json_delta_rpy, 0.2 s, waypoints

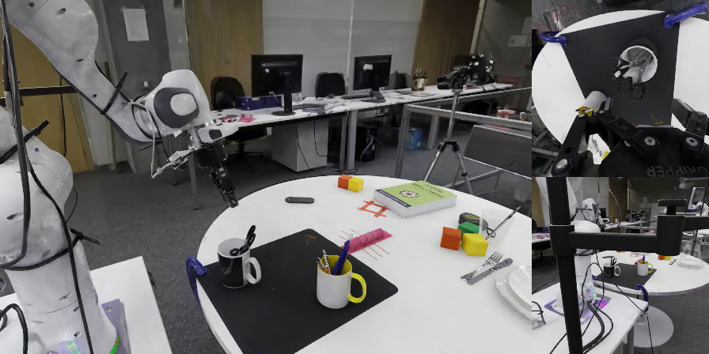R 383 108 220, 23 -27 -94, 14 96 -24, 86. Camera 123 -579 583, 43 82 -37, 88 -48 -2

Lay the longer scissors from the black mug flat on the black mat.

{"arm": {"position": {"x": 11.5, "y": -5.6, "z": -19.8}, "rotation": {"roll": -1.5, "pitch": -2.3, "yaw": -0.9}}}
